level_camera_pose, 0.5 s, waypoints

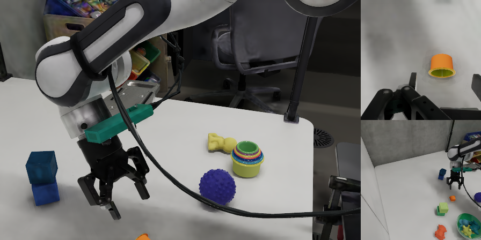R -95 543 561, 43 82 -38, -63 -4 -78, 75. Camera 646, 0 52 85, 100 0 0
R476636390543582462437496422075

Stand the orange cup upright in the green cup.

R473645389544582463435500424075
